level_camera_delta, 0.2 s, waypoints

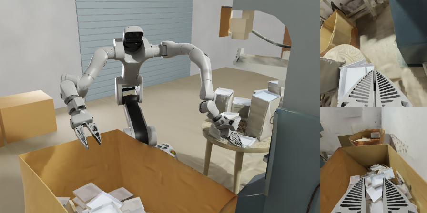R -288 565 1080, 49 50 -71, -84 7 -53, 48. L 488 814 1536, 64 76 4, -57 52 -64, 1. Base. Camera 832, 0 34 94, 100 0 0

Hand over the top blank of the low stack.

R500500500500500500499 L501499500500500500499 B500500500
